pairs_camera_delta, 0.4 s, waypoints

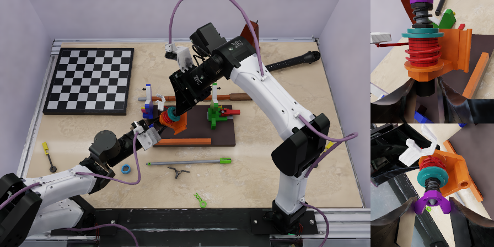R -7 -48 833, -64 37 67, 51 -44 74, 44. L -72 -4 897, 79 -54 28, 55 83 6, 25. Camera 957, -1 -48 -88

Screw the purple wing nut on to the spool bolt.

R: position x=-1 y=+1 z=+4 rotation rx=-14.3 ry=+8.0 rz=+14.4 grip=-12 | L: position x=+0 y=-1 z=+0 rotation rx=+0.2 ry=+0.1 rz=-0.1 grip=-12
